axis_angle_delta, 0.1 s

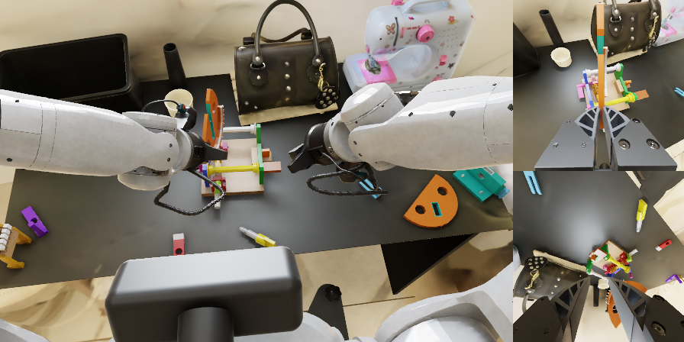R 421 -142 225, 43 30 -85, -60 80 -2, 30. L 454 50 184, 52 -21 -83, -26 -96 8, 8. Camera 0 -27 856, 51 -4 -86, -7 -100 0

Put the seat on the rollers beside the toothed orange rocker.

right position: 0.3 -2.4 -1.5; rotation: -0.70 0.51 -0.50 2.0; gripper: 3.1
left position: 2.7 -0.6 -3.2; rotation: 0.24 -0.47 0.85 13.9; gripper: 0.0
